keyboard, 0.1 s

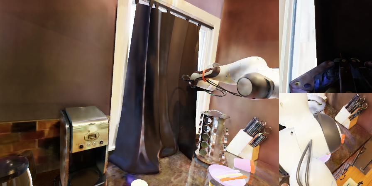R 465 28 1188, -8 46 89, -99 1 -10, 0. Camera 538, 1 10 100, 100 -8 0

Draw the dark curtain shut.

-
